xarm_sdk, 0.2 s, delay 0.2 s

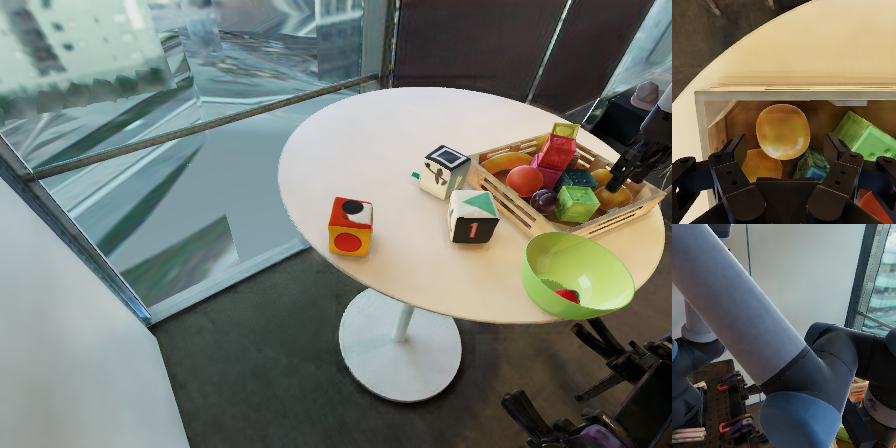R 430 -334 79, -1 1 -100, 17 99 1, 69. Camera 320 451 501, 58 -38 -72, -55 -84 0
arm.set_servo_cartesian([430.4, -333.9, 79.0, 179.4, -0.5, 170.2])
arm.set_gripper_position(693)

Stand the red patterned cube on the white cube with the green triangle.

arm.set_servo_cartesian([430.9, -335.4, 104.7, 180.2, -0.2, 170.2])
arm.set_gripper_position(850)
